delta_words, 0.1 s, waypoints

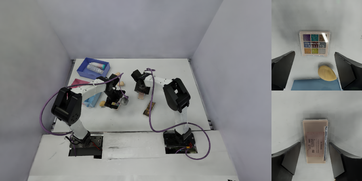R 66 835 493, 11 91 40, 96 0 -27, 61. L -140 802 381, 32 94 -12, -37 1 -93, 86. Camera 855, 1 86 52, 100 -2 0

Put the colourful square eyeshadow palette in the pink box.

R up 1 tipaway 0 open 1 L left 3 down 16 near 3 tipaway 0 open 1
